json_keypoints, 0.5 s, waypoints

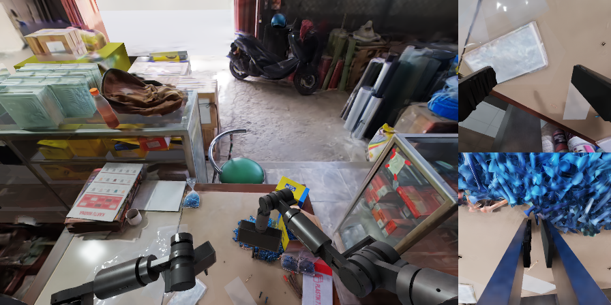R 438 -105 15, -20 6 -98, -29 -96 0, 11. L 316 127 110, 0 0 -100, 57 -82 0, 80. Base. Camera 58 0 965, 73 1 -68, 0 -100 -1
{"right": {"points": [462.0, -112.1, 132.7, 442.7, -89.7, 15.4, 433.7, -119.7, 15.3]}, "left": {"points": [316.5, 127.6, 229.5, 344.7, 86.2, 109.5, 288.1, 168.7, 109.5]}, "base": [0.0, 0.0, 0.000]}

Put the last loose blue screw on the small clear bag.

{"right": {"points": [462.5, -112.1, 131.1, 442.6, -91.7, 13.7, 434.8, -117.6, 13.6]}, "left": {"points": [316.4, 127.6, 229.5, 344.7, 86.3, 109.6, 288.0, 168.8, 109.5]}}
